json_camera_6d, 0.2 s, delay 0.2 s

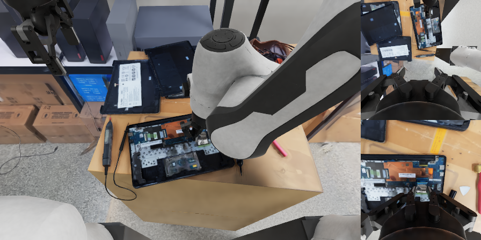R 66 46 594, 0 53 85, 97 -20 12, 32. L -224 -127 395, 1 56 83, 2 83 -56, 85. Camera 559, 0 -56 -83
{"right": {"position": [0.066, 0.046, 0.594], "rotation": [-0.231, -0.825, 0.516, 0.973, -0.195, 0.124], "gripper": 0.032}, "left": {"position": [-0.224, -0.127, 0.395], "rotation": [1.000, -0.024, 0.002, 0.021, 0.827, -0.562], "gripper": 0.085}}

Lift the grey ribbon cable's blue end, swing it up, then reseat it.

{"right": {"position": [0.065, 0.043, 0.601], "rotation": [-0.225, -0.643, 0.732, 0.973, -0.191, 0.132], "gripper": 0.000}, "left": {"position": [-0.224, -0.127, 0.395], "rotation": [1.000, -0.024, 0.002, 0.021, 0.827, -0.562], "gripper": 0.085}}
